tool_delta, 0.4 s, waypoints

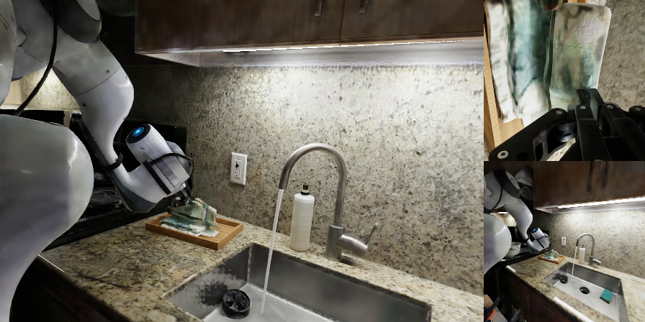R -149 320 976, 29 68 67, 27 -73 63, 8. Camera 440, 1 18 98, 100 -8 0

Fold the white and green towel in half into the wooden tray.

R496441491496499501492
